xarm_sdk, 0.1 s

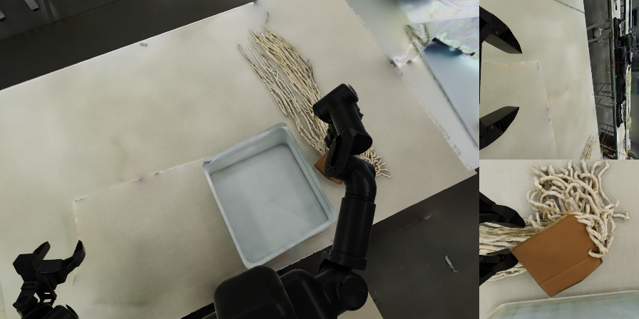R 420 -572 46, -11 2 -99, 15 99 0, 35. L 478 432 194, 75 -33 -57, -41 -91 0, 94. Camera 129 -3 1241, 31 -16 -94, -45 -89 0
right.set_servo_cartesian([419.5, -572.2, 46.3, 179.7, -6.2, 171.6])
right.set_gripper_position(315)
left.set_servo_cartesian([478.0, 432.1, 194.5, -179.6, -55.0, -24.3])
left.set_gripper_position(850)

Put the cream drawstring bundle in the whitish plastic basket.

right.set_servo_cartesian([420.4, -573.1, 62.3, 179.7, -6.3, 171.8])
right.set_gripper_position(0)
